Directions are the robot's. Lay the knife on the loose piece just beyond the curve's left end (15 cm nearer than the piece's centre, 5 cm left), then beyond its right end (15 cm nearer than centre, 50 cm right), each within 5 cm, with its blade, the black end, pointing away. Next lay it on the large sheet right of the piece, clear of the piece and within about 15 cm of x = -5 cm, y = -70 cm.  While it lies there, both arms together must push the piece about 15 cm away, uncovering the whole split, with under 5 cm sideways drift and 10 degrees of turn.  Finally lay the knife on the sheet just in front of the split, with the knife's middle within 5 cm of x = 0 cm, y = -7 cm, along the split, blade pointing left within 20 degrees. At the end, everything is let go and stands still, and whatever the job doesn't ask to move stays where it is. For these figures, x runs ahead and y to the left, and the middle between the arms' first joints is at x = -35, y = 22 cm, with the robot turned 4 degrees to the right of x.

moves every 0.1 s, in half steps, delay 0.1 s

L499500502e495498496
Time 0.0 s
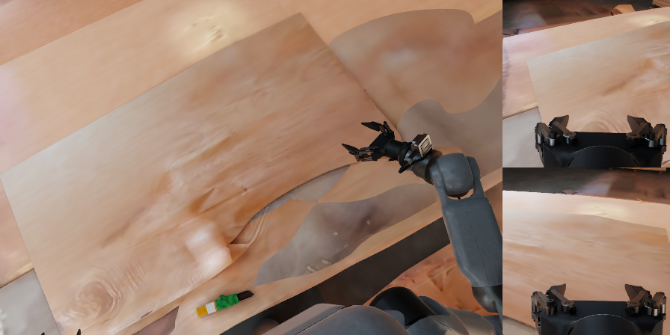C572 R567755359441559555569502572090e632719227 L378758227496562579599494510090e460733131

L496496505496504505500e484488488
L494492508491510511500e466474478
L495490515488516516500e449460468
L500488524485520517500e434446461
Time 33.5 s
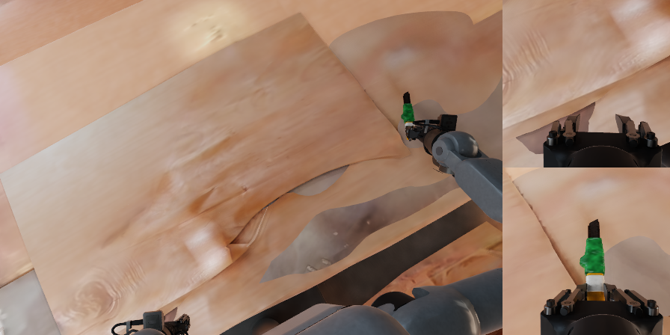C572 R627788381500583556600504493026e645676260 L442786233500598518599498513056e385648215

R572508502501526498490
R566516500500522500490
R566520504500522500490
R568524501498520499490
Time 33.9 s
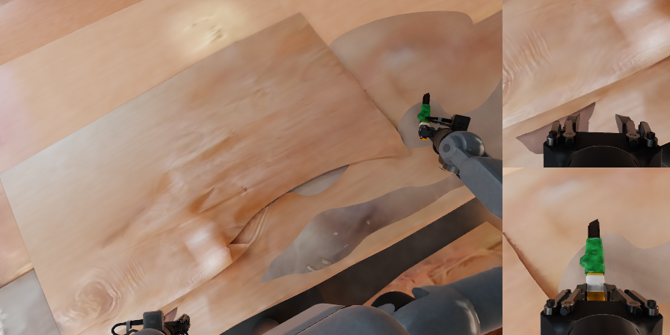C572 R641790382510582556597505476026e644676262 L442786233500598518599498513056e385648215

R547530504499510497490
R529538504
R513536500
R507526499
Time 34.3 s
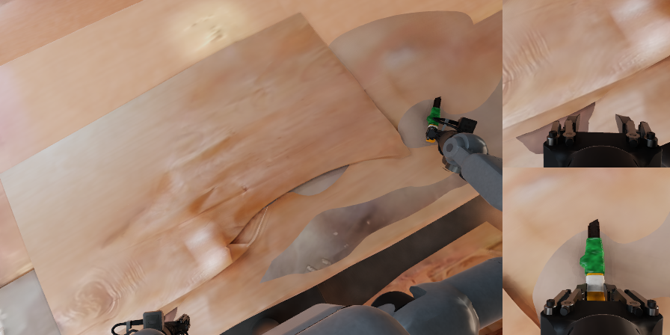C572 R649796383514582555595505469026e642673269 L442786233500598518599498513056e385648215

R502516501
R502512501
R503506499500500500531
R501502498500500500531
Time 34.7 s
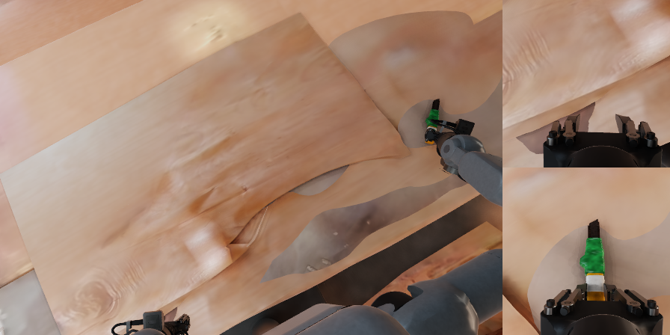C572 R650799383514582555595505469028e640671274 L442786233500598518599498513056e385648215

R501502498500500500526
R501502498500500500508
hold
hold
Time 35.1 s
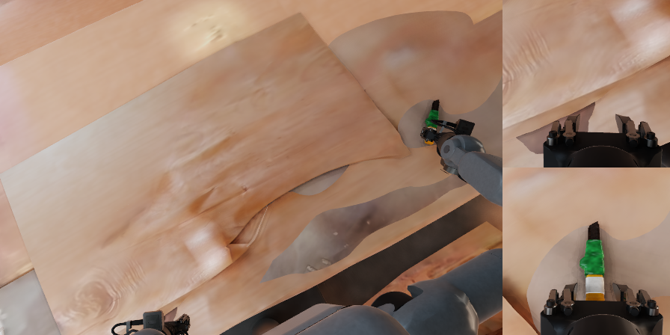C572 R650799383514582555595505469056e640671273 L442786233500598518599498513056e385648215

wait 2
R499484497
R498468495
R498448495
R498438490
R496424489
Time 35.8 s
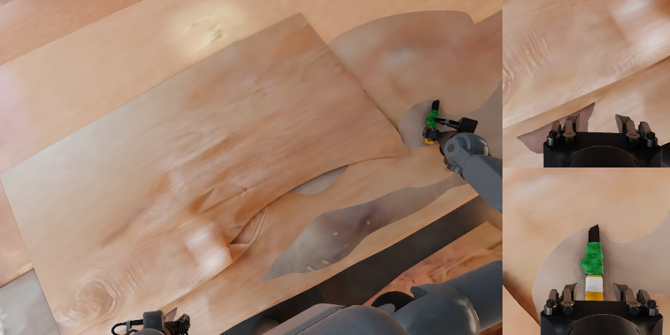C572 R649793381514583554595503470056e644675264 L442786233500598518599498513056e385648215

R498416486
R500446491
R503478497
R504500495e502492501
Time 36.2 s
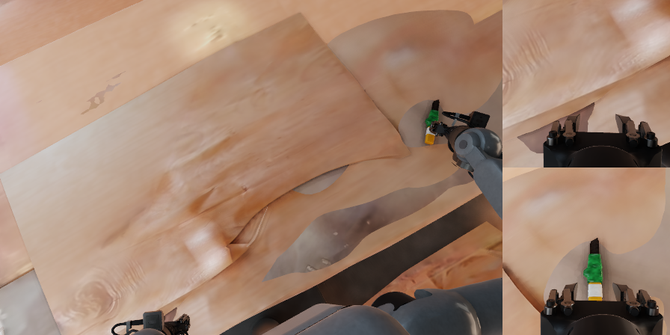C572 R648781379514582555595505469056e646678253 L442786233500598518599498513056e385648215

Re500492504
hold
hold
hold
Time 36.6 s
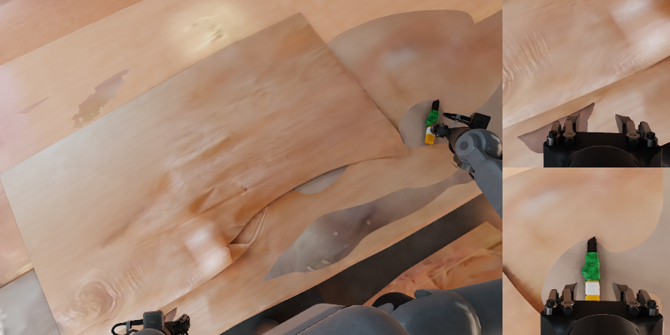C572 R649781379514582555595504469056e646677253 L442786233500598518599498513056e385648215

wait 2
R478502501497498501500e498496508
R419506498494492504500e497492521
R343514487489486506500e492488536
R281522463483478508500e487484551
R245526427476472509500e483480560
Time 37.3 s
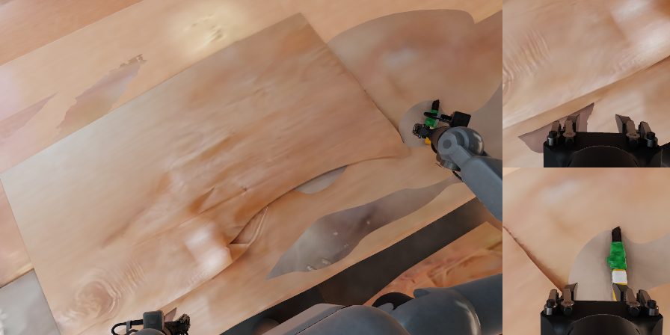C572 R629783377509586551596506473056e645676258 L442786233500598518599498513056e385648215

R247526385471470506500e481480566
R273522353468470503500e477480564
R316516340468472498500e478482558
R368510356473476496500e481488546
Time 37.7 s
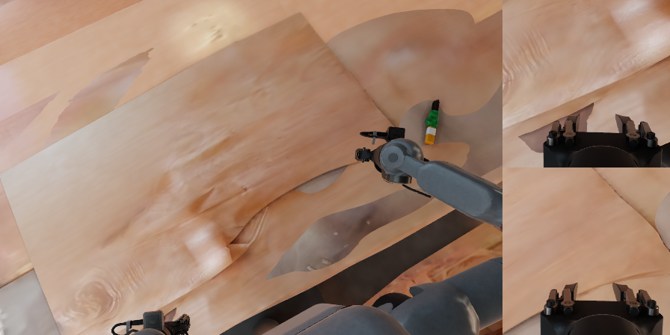C572 R583788353498594533599505490056e642672269 L442786233500598518599498513056e385648215

R425504406484484497500e487492527
R469500462494494499500e495496511
R493498492
hold
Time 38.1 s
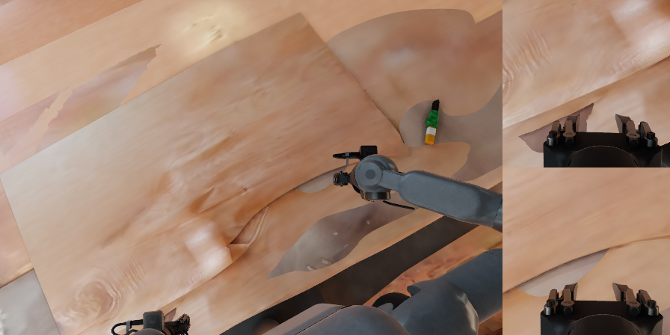C572 R569789336497597523600504498056e640670274 L442786233500598518599498513056e385648215

hold
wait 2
R500522504500500500460 L498522504500500500460
R499542506500500500460 L497544507500500500460
R502554505499498497460 L491554509500500500460
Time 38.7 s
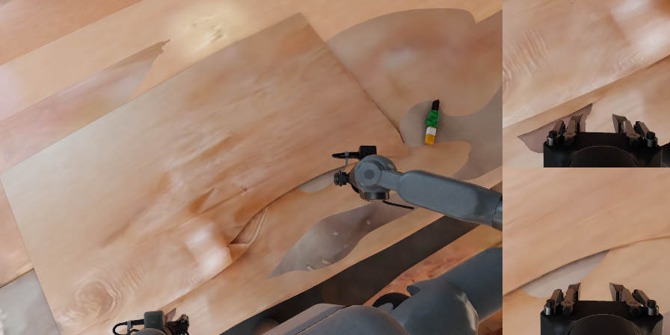C572 R568791337496597524600504498036e639670276 L442789233500598518599498513037e385650216

R500552504497498497474 L492552512500500500473
R499542506499498497487 L492542512499500502486
R499534506 L492534512
R499526506 L493522510
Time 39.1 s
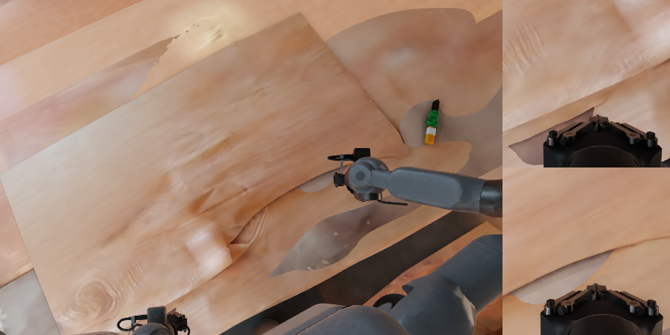C572 R568799339497597524600504498000e633668285 L441798235500598517599498512000e386657221

R498518508 L493516510
R493510515 L490508517
R491506520 L485504524
R487502529 L480502533
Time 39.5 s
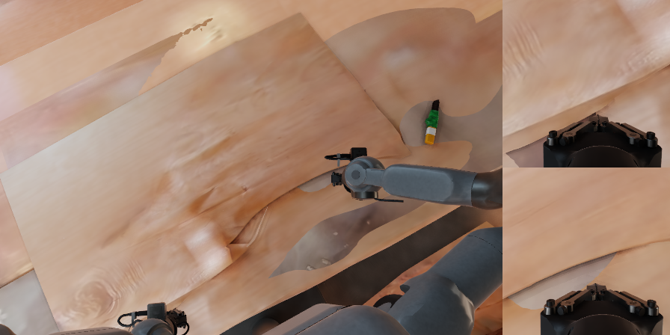C572 R567802341497597523600503498000e630667290 L440800237500599517599498512000e386659223

R481500535 L478500538
R479500536 L475500539
R480500535 L475500539
R480502535 L475500539
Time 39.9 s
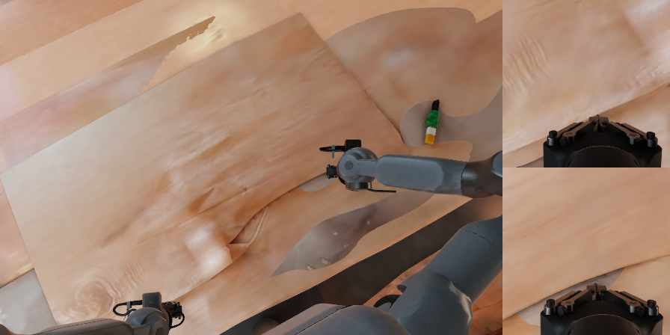C572 R563802347497597523600503498000e625666295 L437801243500599517599498512000e386657223

R479500536 L475498539
R479500536 L475498539
R479500536 L475498539
R480502535 L474500541
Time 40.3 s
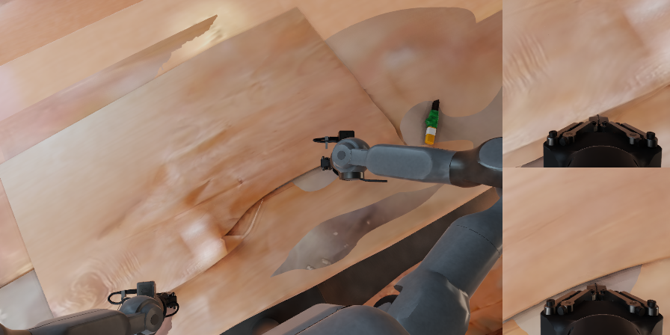C572 R559802353497597523600503498000e620665300 L433801249500599517599498512000e387655223

R480502535 L474500541
R479500536 L474498541
R479500536 L474498541
R479500536 L474498541
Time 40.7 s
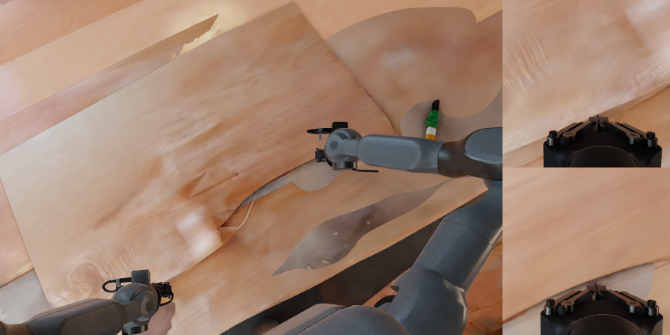C572 R556802360497597523600503498000e615665305 L429801256500599517599498512000e387654224

R480502535 L475498539
R479502536 L475498539
R479500536 L475500539
R477500536 L474498541
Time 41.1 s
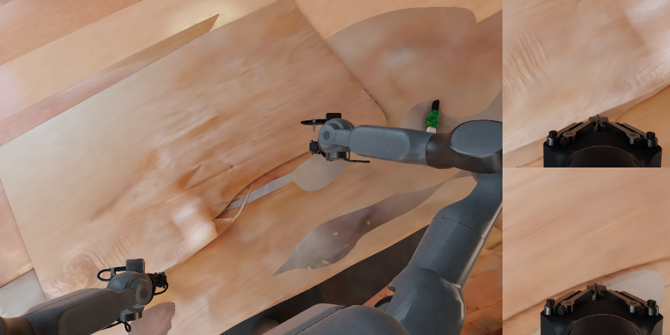C572 R552803367497597523600503498000e609665309 L425801263500599517599498512000e388653226

R477500536 L474498541
R478502534 L475498539
R480502535e479516512 L475498539
R480502535e480520510 L475498539
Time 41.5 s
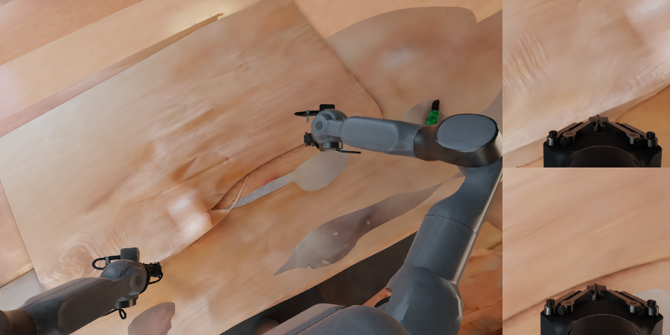C572 R548802373497597523600503498000e604666312 L421801270500599517599498512000e389652227

R480502535 L475498539
R484502530 L479500532
R486500525 L483500527
R490500517 L488500516
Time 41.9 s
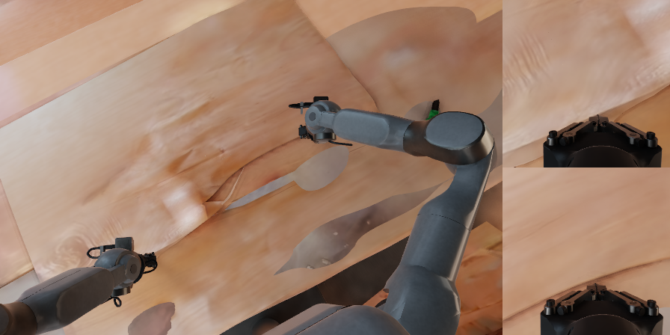C572 R544802379497597523600503498000e600669314 L417800276500598517599498512000e390652229

R492502512 L491500514
R497484501e514508493 L497484503
R503466493e529500485 L503466495
R507446490499502502540 L505444489500500500540
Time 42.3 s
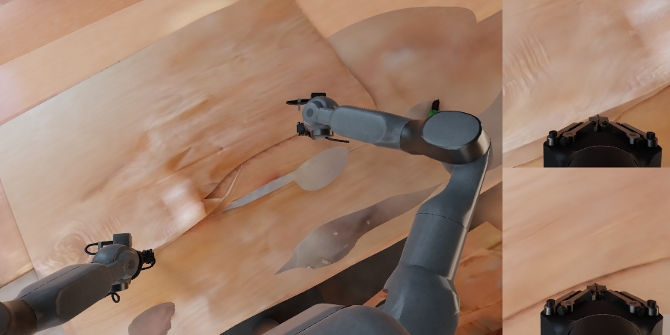C572 R543800381498597523600503499000e600669314 L416798278499598517599499512000e390651228

R509434489499502502540 L509434486501500498540
R505430494501500503540 L507434490501500498540
R505436494502500501529 L507440490500500500530
R503464497500500500516 L504466495500500500517
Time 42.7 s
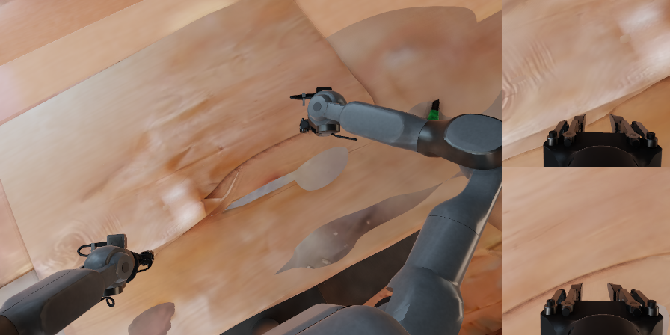C572 R545789378498597523600503498044e606665311 L417786276500598518599498512043e389643222

R500486500499500502508 L502488496500500500509
hold
hold
hold
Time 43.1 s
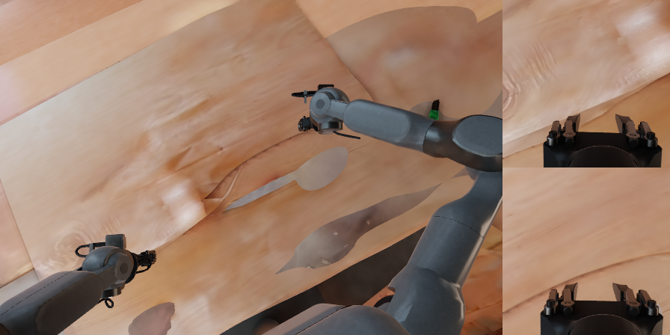C572 R545786378497597523600503498056e609664309 L418784275500598518599498512056e389640220

hold
R515502507502502501500e509502495
R553506520507508503500e532508478
R611510536514516504500e564514452
R672516538518522504500e592520426
